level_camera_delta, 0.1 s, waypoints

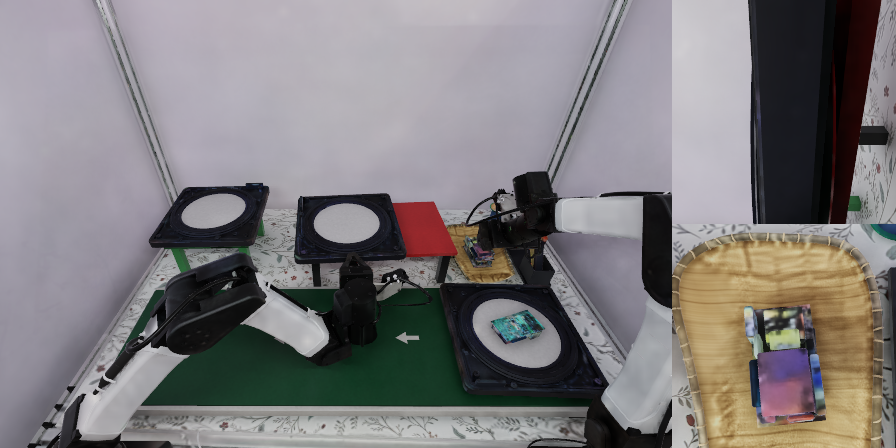R 383 552 649, -2 78 63, 100 0 3, 78. L 25 532 561, -5 -2 100, 0 100 2, 21. Camera 667, -1 60 80, 100 2 0

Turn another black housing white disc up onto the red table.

R500500500500500500499 L502501500500501502479
